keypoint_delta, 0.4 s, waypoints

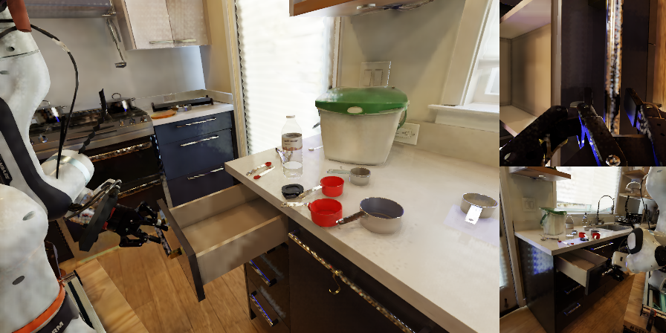R -293 447 563, 78 61 13, -54 77 -34, 37. Camera 372, -3 41 91, 100 8 0

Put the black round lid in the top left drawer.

R505433522479542473470519467
